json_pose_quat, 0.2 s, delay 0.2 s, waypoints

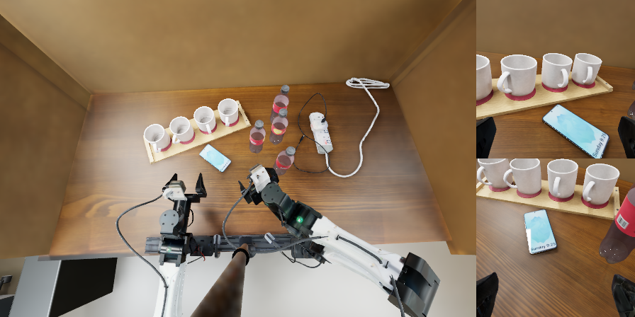R 243 7 180, 70 52 -49, 60 -80 2, 87. L 244 237 168, 99 -4 -11, -2 -99 16, 94. Camera 56 25 879, 34 4 -94, 1 -100 -4
{"right": {"position": [0.243, 0.007, 0.180], "rotation": [0.155, -0.816, -0.278, -0.483], "gripper": 0.087}, "left": {"position": [0.244, 0.237, 0.168], "rotation": [0.067, 0.745, 0.043, 0.662], "gripper": 0.094}}

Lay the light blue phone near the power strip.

{"right": {"position": [0.265, 0.055, 0.161], "rotation": [0.178, -0.811, -0.318, -0.457], "gripper": 0.086}}
